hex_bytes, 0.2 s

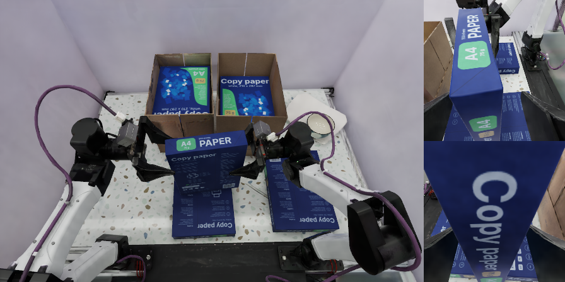R 46 617 327, -99 -1 -10, -10 -3 99, 86. L -114 536 295, 100 0 0, 0 2 -100, 87. Camera 851, -1 84 54, 100 2 0

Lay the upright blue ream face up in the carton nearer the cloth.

7FD7FC7FA7FF80281800E7FE8008007FE7FF80C000
